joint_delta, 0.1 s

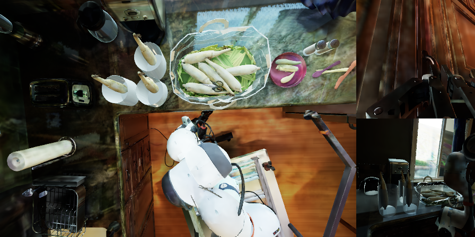R joints 17 57 0 -124 -94 113 63, 427 -84 63, 31 -86 -40, -58 16 -80, 10. Camera 490 51 1066, -4 9 -100, -31 -95 -7

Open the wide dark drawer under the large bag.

R514494526453534480526490
